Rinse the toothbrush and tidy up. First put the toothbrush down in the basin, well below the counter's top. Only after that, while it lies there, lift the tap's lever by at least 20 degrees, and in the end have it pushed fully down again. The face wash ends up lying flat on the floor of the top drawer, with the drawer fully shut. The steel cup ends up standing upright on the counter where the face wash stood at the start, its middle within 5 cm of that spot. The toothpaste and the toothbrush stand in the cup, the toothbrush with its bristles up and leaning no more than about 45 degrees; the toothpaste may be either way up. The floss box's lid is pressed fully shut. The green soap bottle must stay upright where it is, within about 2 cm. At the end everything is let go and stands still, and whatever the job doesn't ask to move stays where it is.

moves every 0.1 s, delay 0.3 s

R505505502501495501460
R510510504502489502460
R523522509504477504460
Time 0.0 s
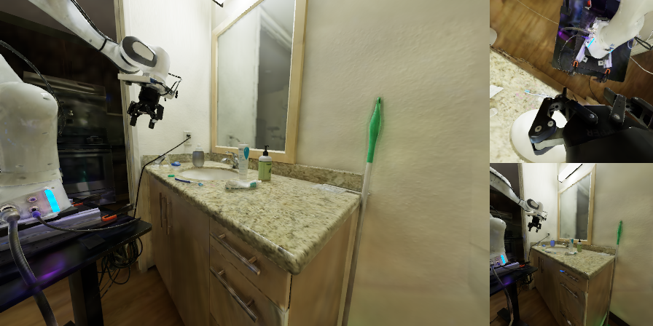C508 R392494418483596476403488521088e328404345

R535533513506466506461
R543541516507459507470
R546545517508455507480
R548546518509453506489
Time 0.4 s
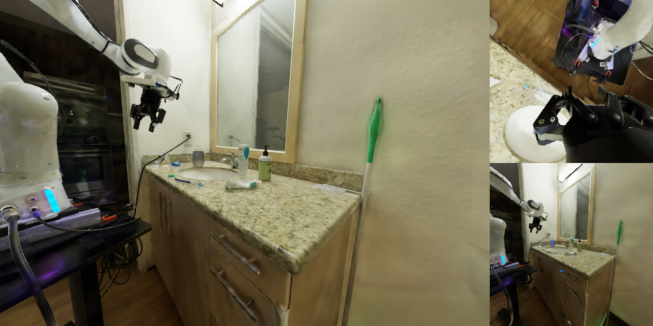C508 R395497419484596476401486508062e330404347

R549544518511453505500
R549542518512453502500
R549539517514453501500
R546536516514453498500
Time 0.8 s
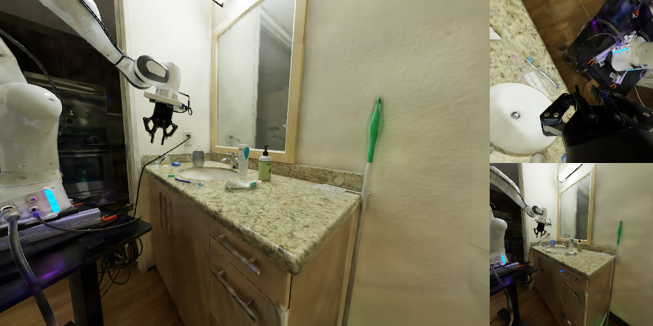C508 R407510424487597480409480464036e338401355

R542534515515454496500
R531527512513463495500
R522521511511472496500
R511512509508483498500
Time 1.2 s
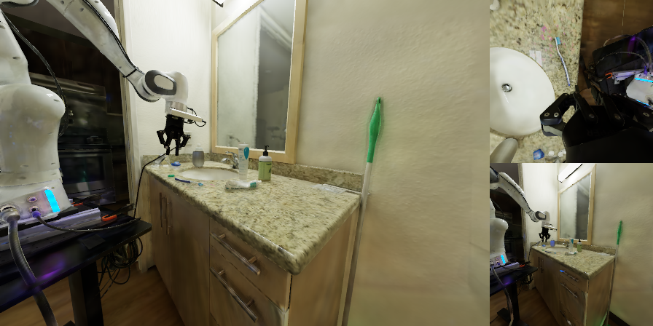C508 R421522428494599489436488424036e345400364

R505506508505490500500
R501502507504495500500
R500500506503497500500
R500500505503498500500
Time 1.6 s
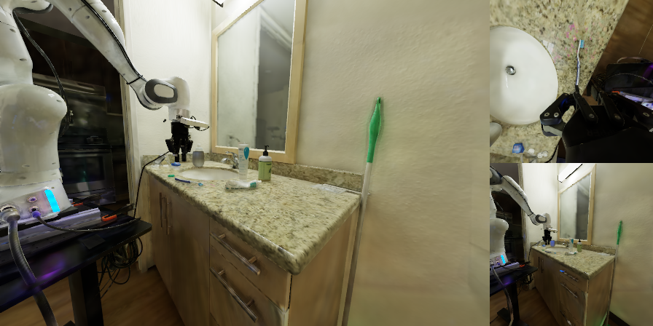C508 R428528429500600497459497409036e349400368

R500500505503499500500
R499500504
R499500502
hold
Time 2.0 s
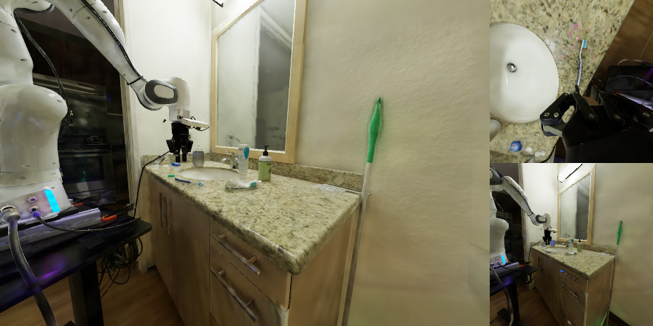C508 R429528430501600498461498408036e349401368

hold
hold
hold
R501506499500501500500
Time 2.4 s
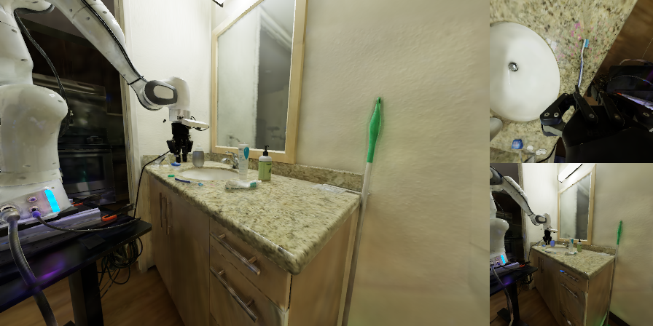C508 R429529431501600500462500408036e349401368

R503514498500503500500
R508529495500506500500
R513543492499508500500
R514547491498507500500
R514547491496505499500
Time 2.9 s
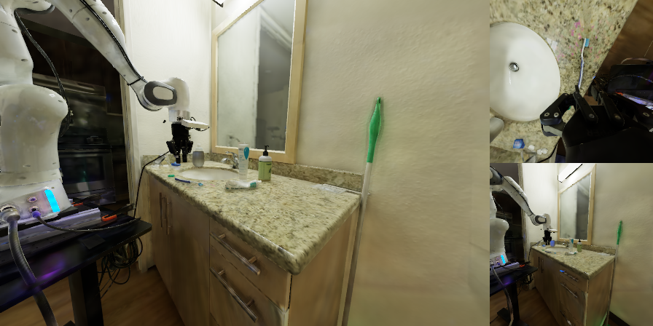C508 R429530431500600501460501408036e350401369

R511539494495502499500
R508533496495500499500
R507525498496500499500
R506519500497499499500
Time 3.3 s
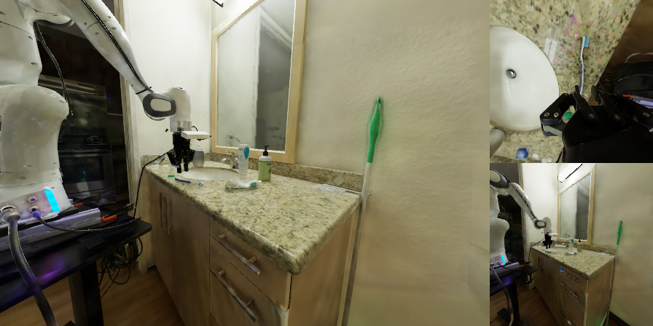C508 R431541429499600504453503412036e353401379

R506514501
R505510502
R505507501
R505505501
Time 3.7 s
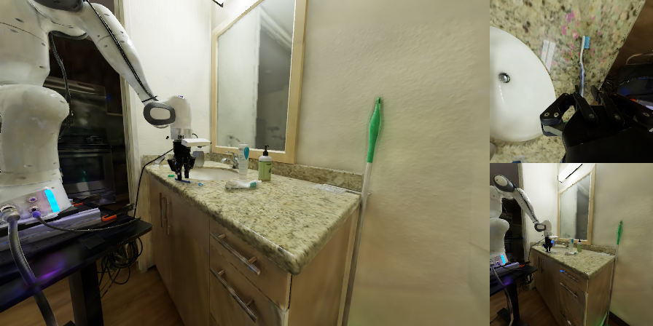C508 R431548428500600502453502412036e355403389

R505503501
R505503501
R505503502
R504503501
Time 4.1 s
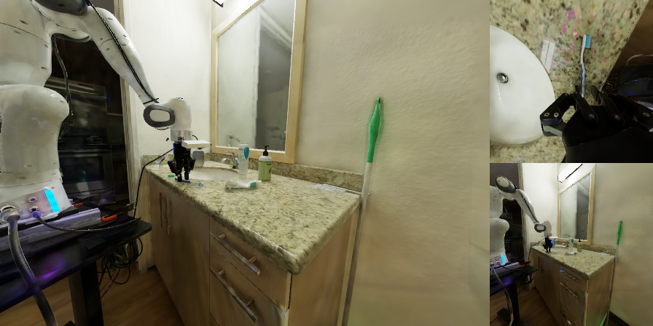C508 R431550428500600501453501412036e355404391

R504502499
R502501498
hold
hold
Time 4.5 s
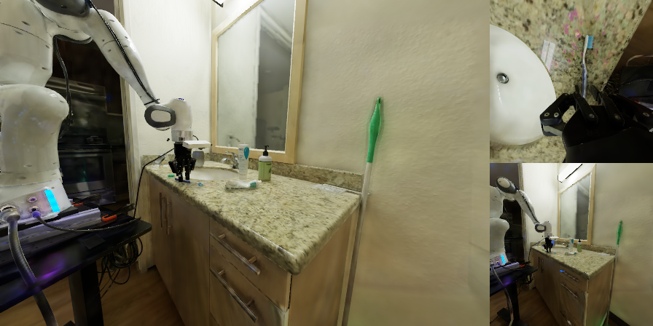C508 R432550429501600501454501411036e355404392

hold
R498499501
R498499501
R498499501
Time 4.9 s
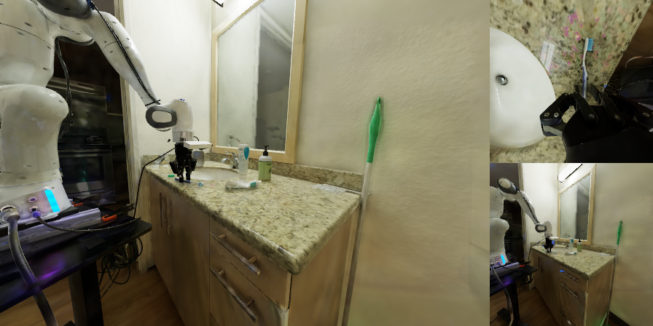C508 R433551428501600500454500411036e356405393

R498499500
R498499500
R498499500
R498499500
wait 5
R500499500500501500463
R500499500500501500463
R500499500500500500465
R500500500500500500475
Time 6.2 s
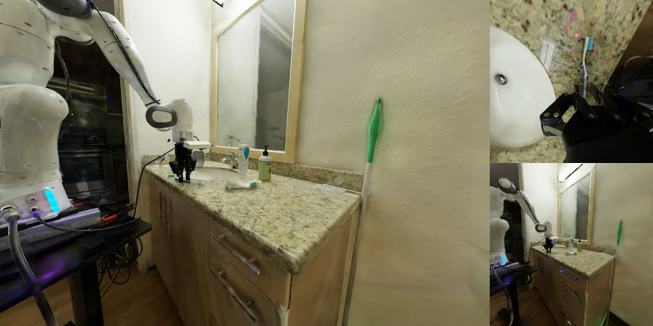C508 R433551428500600500454500411036e356405393

R500500500500500500484
R500500499500500500491
R500500499500500500491
R500500499500500500491
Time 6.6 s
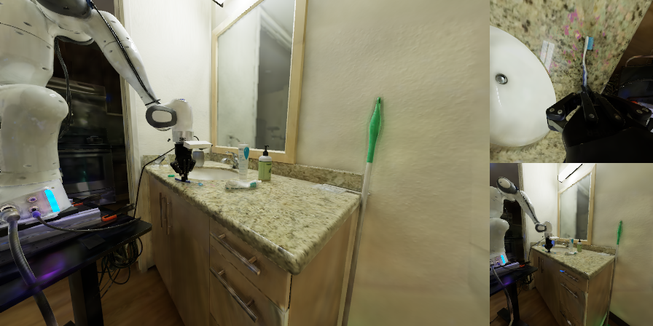C508 R432551428500600500454500411008e356404393

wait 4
R500493500
R500485500
R502471511500506500491
R504458523500512500491
R508460547500521500491
R511467566500527499491
R512487578499526498491
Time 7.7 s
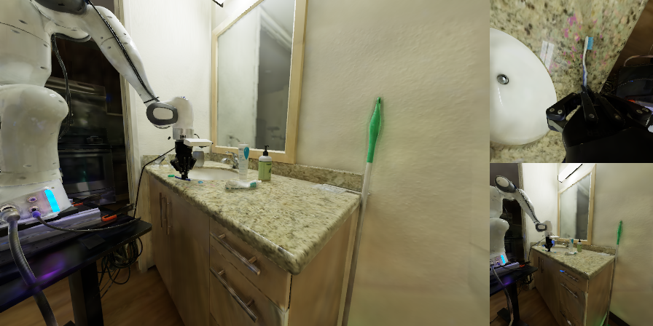C508 R433547429500600499452499412008e355404390

R511506585498523497491
R512527586496518497491
R514541584494514496491
R515551582494512496491
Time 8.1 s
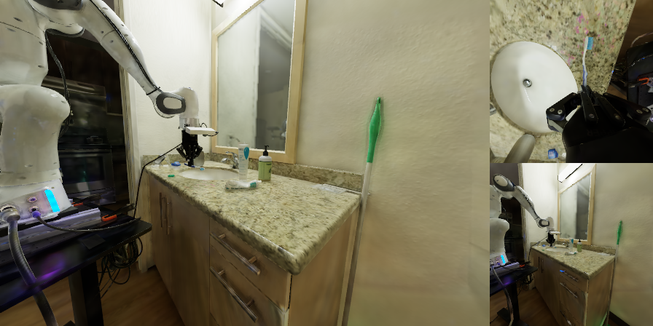C508 R435535446500600504433503426008e353403390

R516556581494511496491
R516562578495511497491
R515566575496511498491
R514573569497512501491
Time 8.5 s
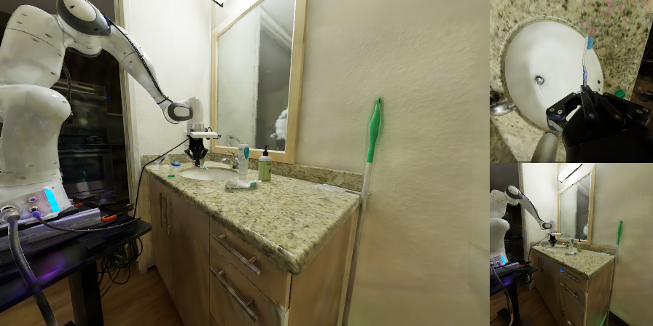C508 R436540470502600503423503436008e355411409

R513578564498513503491
R513578552498511503491
R512577542499510503491
R509569528499507502491
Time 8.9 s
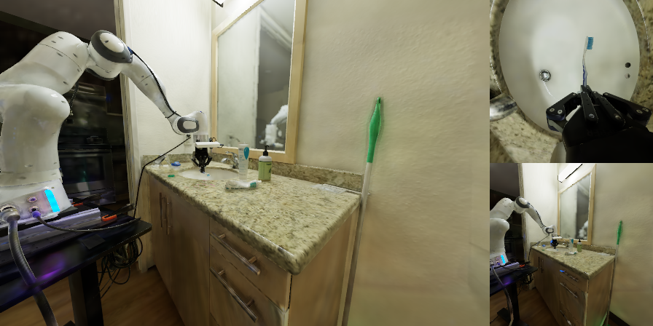C508 R438555491503600501417503444008e358425427

R506562518499504501491
R504549511499503500491
R502538508
R502529507
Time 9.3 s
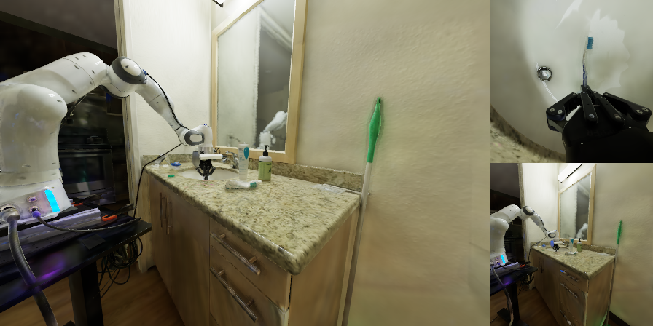C508 R440572501500600500413500450008e364440437

R501524506
R501521505
R501520504
R500520504
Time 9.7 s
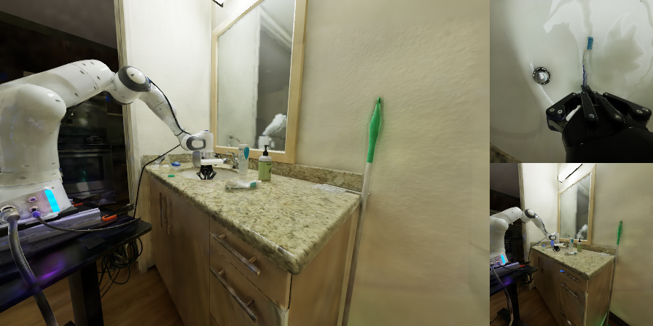C508 R440579502499600499413499451008e366446440

R500520504
R501518503
R502513503
R502507502
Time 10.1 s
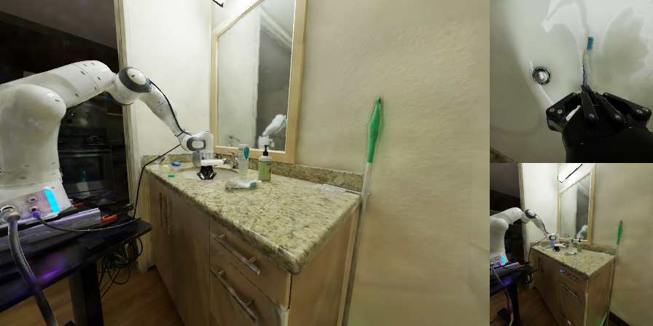C508 R440580503499600499413499451008e367447440

R502500502
R501497501
R500496500
R499497499
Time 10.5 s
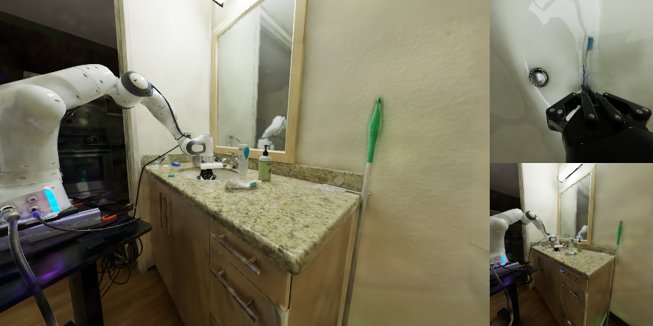C508 R441585503500600499412500452008e367450442

R498498498
R498498498
R498498498
R498498498
R498498498
R498498498
R498498498
R498498498
R498498498
R498498498
R498499498
R498499498
R498500498
hold
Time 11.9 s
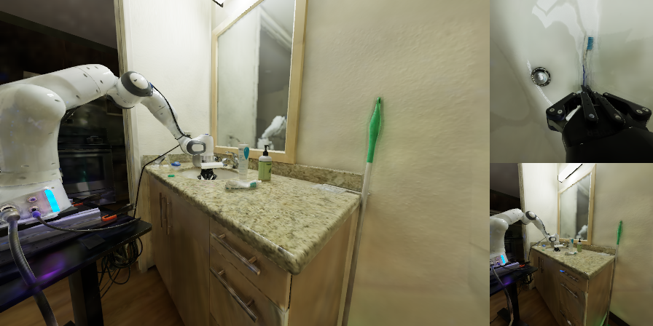C508 R441584504501600500412500453008e367450442

hold
hold
hold
hold
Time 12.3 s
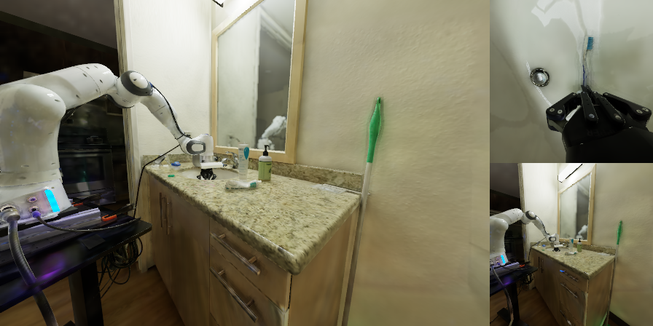C508 R441584503500600500412500453008e367450441

R500500500500499500515
R500500500500499500515
R501500500500499500515
R501500500500500500507
hold
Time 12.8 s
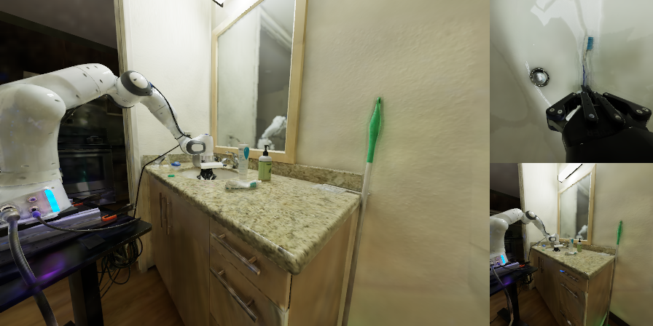C508 R441584503500600500412500453012e367449441

hold
hold
hold
hold
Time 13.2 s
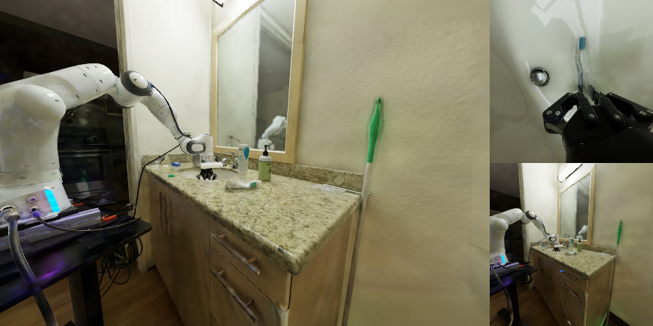C508 R441584504500600500412500452023e367449441

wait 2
R501493500
R500486500
R499468499502505500500
R498452497503510500500
R495439492506523501500
R491432488509533501500
R487432487512540502522
R486434487514543501522
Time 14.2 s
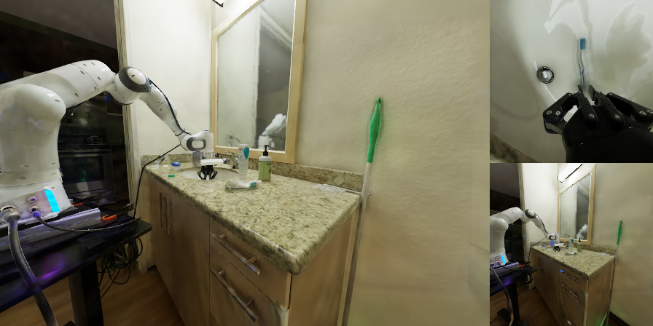C508 R442576505501600503410502457023e366444439

R492436492517544500520
R498438495518545499511
R510437502519544498500
R521436507520543497500
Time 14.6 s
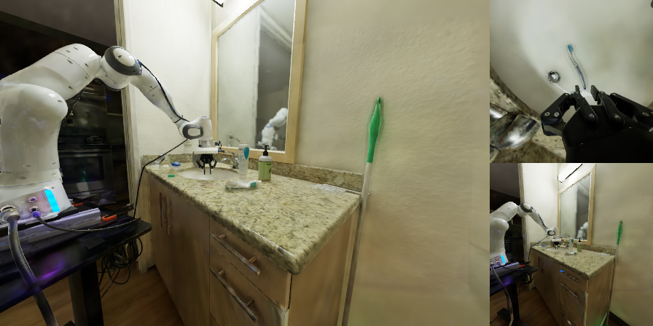C508 R442556503503599515400504493039e361430431

R533436513519539495500
R541438517518536494500
R547441519516531493500
R551444522514528492500
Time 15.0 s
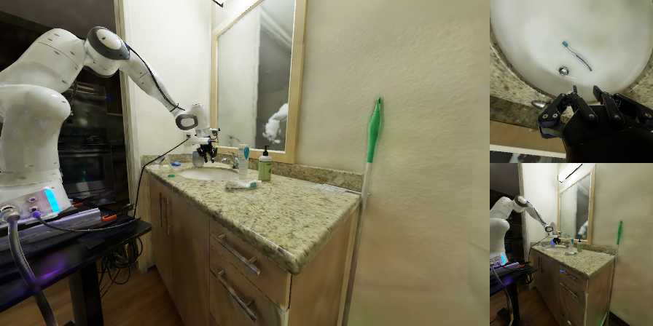C508 R447537505515594530407503536046e356420423

R545455522511522493500
R538465521508517493500
R526481518504511494500
R517493515502507495500
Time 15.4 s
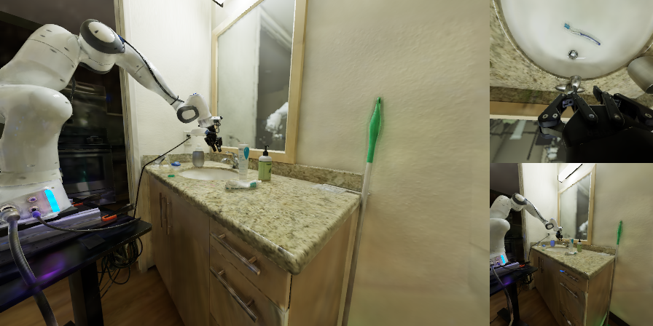C508 R459519508530588537422500563046e354418421

R512499512500504496500
R509501511499503496500
R509499510499502496500
R508498510499502496500
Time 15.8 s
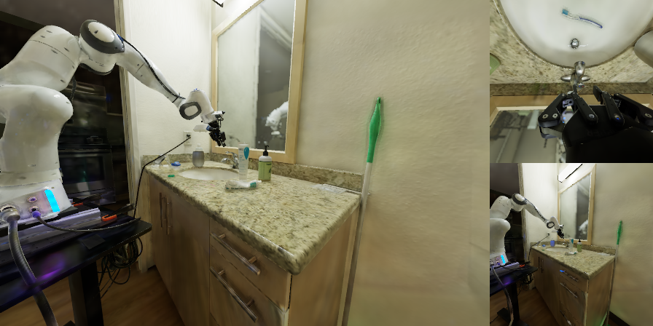C508 R465512510535585539429497570046e354418422

R507499509499501496500
R505500506
R504501502
R503501499
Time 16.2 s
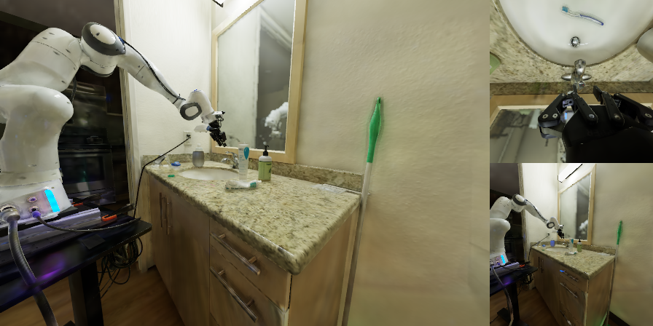C508 R466512511537584538430498572046e354419423

R501499498
R499499498
R498498499
R498499499
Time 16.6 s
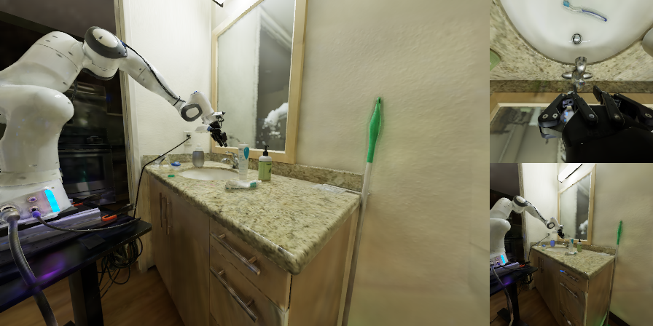C508 R467513513540584537431501572046e353421426

R498499499
R498499499
R498499499
R498499499
R498499499
R498499499
R498499499
R498500499
R498501499
R498501499
R498502498
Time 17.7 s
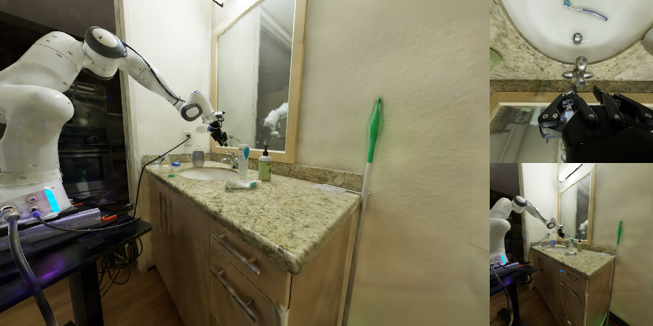C508 R468512513540584537431501572046e353421425

R498502498
R498501499
hold
hold
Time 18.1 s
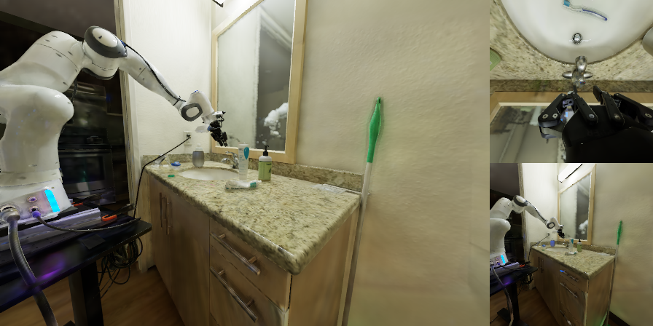C508 R468512513540584537431501572046e353421425

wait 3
R502506502
R504510505
R509521510
R515530515
R520532517
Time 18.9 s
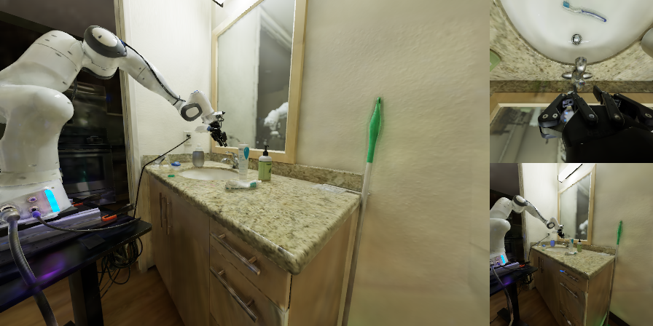C508 R467513513539584538430500572046e354421425

R523532519
R523526518
R521520517501501497500
R517513515502501497500
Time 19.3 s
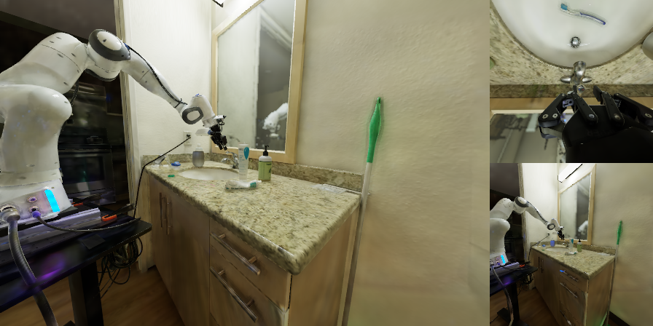C508 R467519514537585537430499571046e356423426

R514508513502500497500
R512505511502500497500
R512504510502500497500
R511504509501501497500
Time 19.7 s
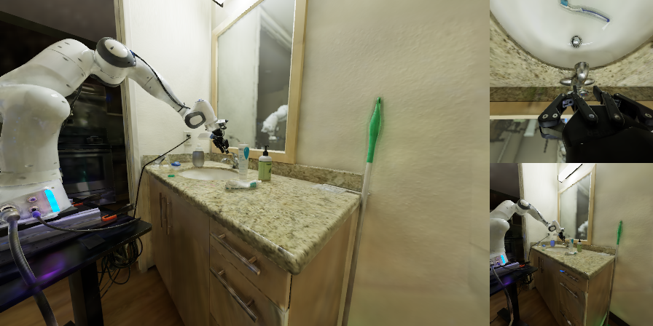C508 R470524516537586537430499572046e359427430

R511505508501501497500
R510505507
R508505505
R506502502
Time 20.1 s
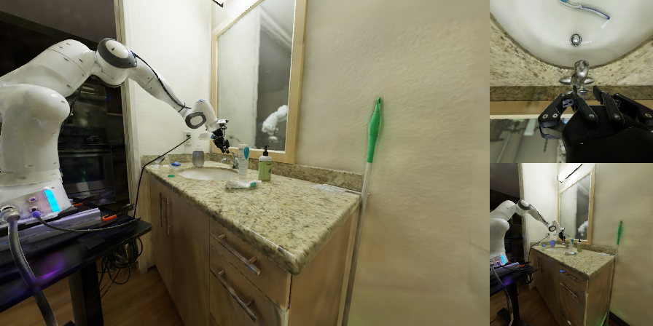C508 R471524517537585538430499572046e360428430

R503499500
R501497499
R499497499
R497498499
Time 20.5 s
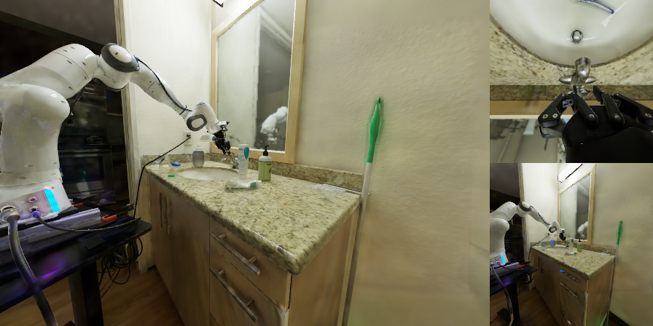C508 R473526519539584538431500572046e360431432

R496499499
R496500499
R496500499
R496500499
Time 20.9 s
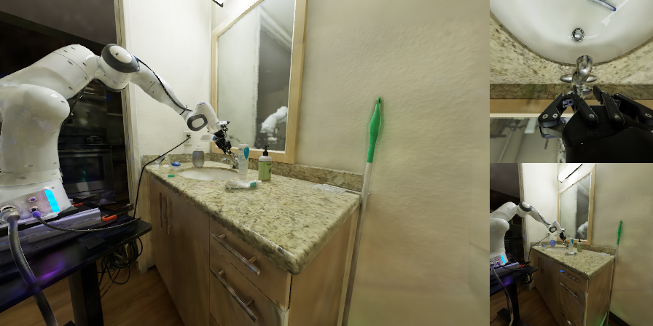C508 R474525519540584538431501572046e360431433

R496500498
R497500498
R497500497
R498500497
R498500497
R497500498
R497499498
R497499499
R498499499
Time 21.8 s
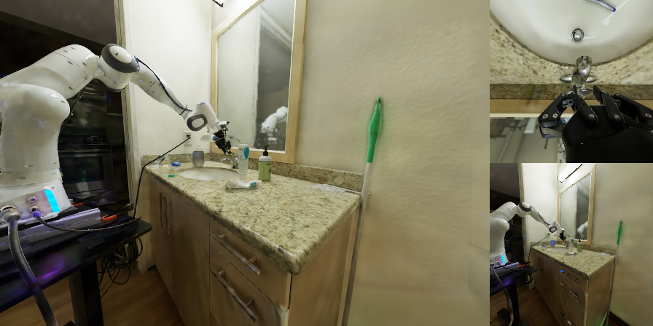C508 R473525519540584537431501572046e360431433

hold
hold
R500500500500500500460
R500500501500500500460
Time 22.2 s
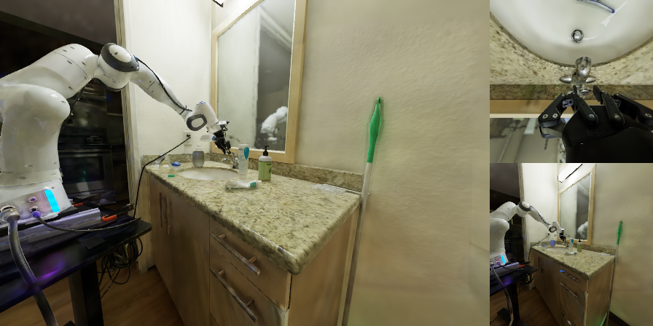C508 R473525518539584537431500572045e360431432

R500500501500500500460
R500500501500500500466
R500500501500500500475
R500500501500500500475
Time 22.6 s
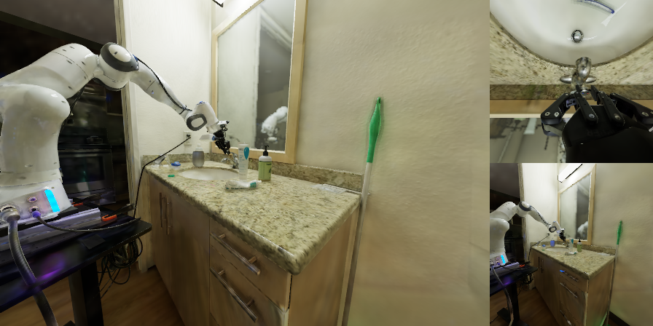C508 R473525518539584538431500572029e360430432

R500500501500500500475
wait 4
R504496503499500502490
R507492506497500503490
R510488509495500505490
R513484512495500506490
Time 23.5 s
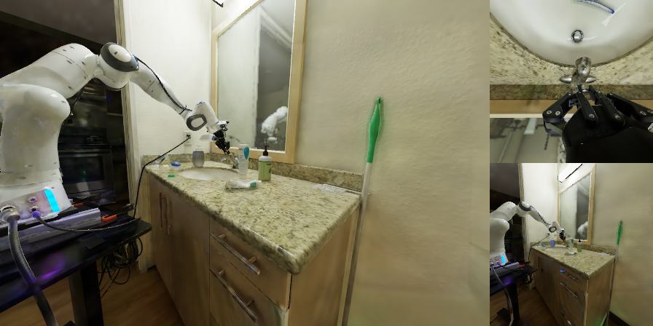C508 R473525518539584538431500572024e360430432

R516482514495500505490
R518481517495500505490
R521479519495500504490
R524478522496500503490
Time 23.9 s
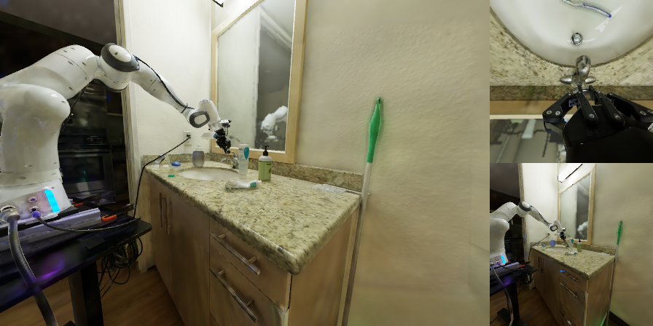C508 R473524519534588534430500572024e361432433

R522481520
R519485518
R516489515
R514491513500501497490
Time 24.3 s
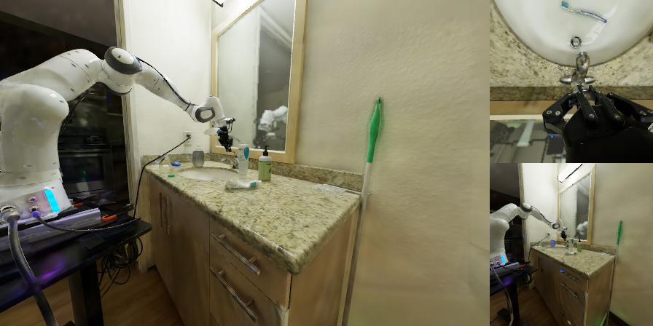C508 R475521520527592529430498571024e364434434

R514492512500501497490
R513492512500501497490
R511494510501500497490
R509496508
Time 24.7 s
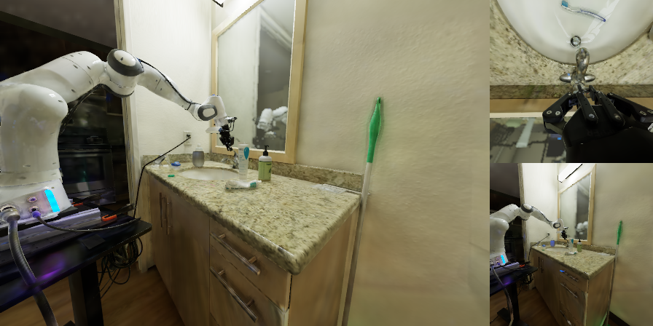C508 R477519522526592528430498572024e366436434

R505499505
R503501502
R501502501
R500503500
